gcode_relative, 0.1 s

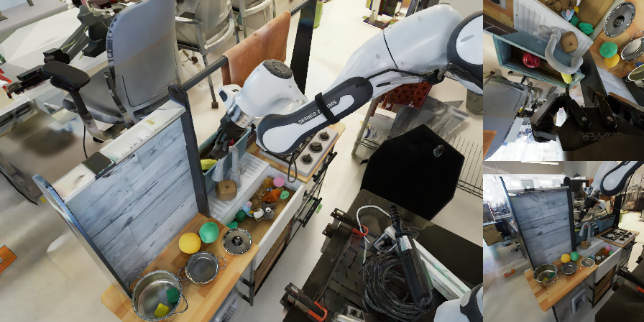R 744 -32 250, 44 22 -87, -51 86 -4, 45. Camera 272 441 933, 41 -53 -74, -79 -61 0

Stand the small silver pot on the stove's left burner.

G91 G1 X-8.9 Y5.5 Z-2.2 A-0.4 B0.5 C0.0 S45.0
